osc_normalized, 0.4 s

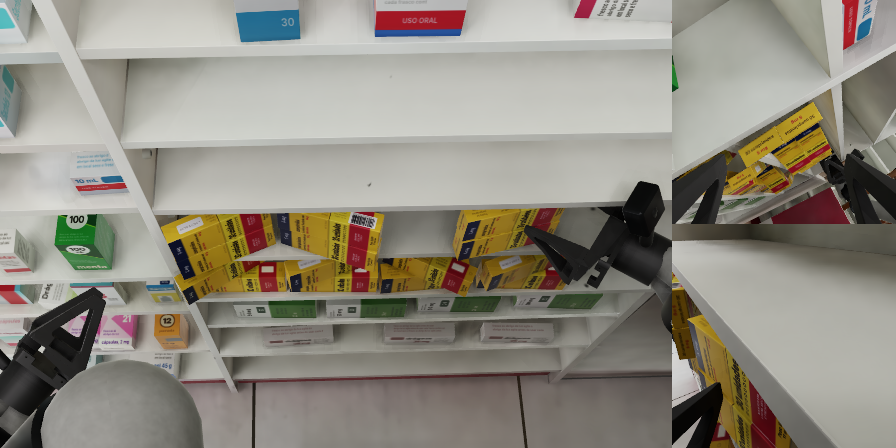R 410 -190 -63, 59 80 -8, 81 -59 1, 79. L 317 331 -81, 76 -63 15, -41 -29 86, 75. Camera 16 70 810, 40 -1 -92, -3 -100 0

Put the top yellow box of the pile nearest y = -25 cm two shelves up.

[0.017, 0.037, -0.021, 0.007, 0.009, -0.010, -0.62, 0.036, 0.050, -0.017, -0.176, 0.128, 0.211, -0.65]
